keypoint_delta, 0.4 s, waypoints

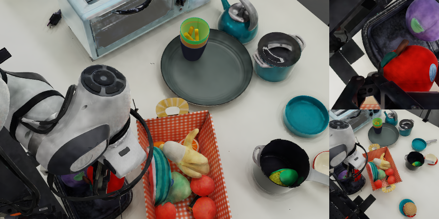R -135 854 267, -13 98 -14, 3 14 99, 71. Camera 960, 0 89 45, 100 0 0

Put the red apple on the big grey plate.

R596446602513509545505494466
